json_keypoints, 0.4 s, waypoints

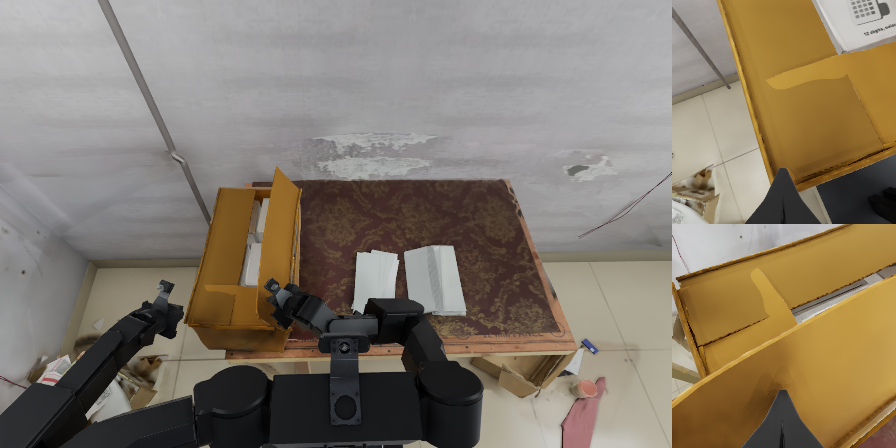R 301 185 310, 43 70 -57, 85 -53 0, 0. L 274 425 318, 60 -24 -76, -38 -93 0, 0. Camera -105 36 1309, 55 -3 -83, -2 -100 2
{"right": {"points": [249.4, 101.9, 378.1, 293.0, 190.7, 309.5, 310.0, 180.2, 309.5]}, "left": {"points": [201.7, 454.1, 409.9, 269.7, 415.5, 318.3, 277.3, 434.0, 318.3]}}

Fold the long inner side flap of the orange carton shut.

{"right": {"points": [272.6, 147.4, 356.2, 310.0, 225.9, 273.0, 327.0, 215.4, 273.0]}, "left": {"points": [201.5, 454.2, 409.6, 269.6, 415.5, 318.1, 277.2, 434.0, 318.2]}}
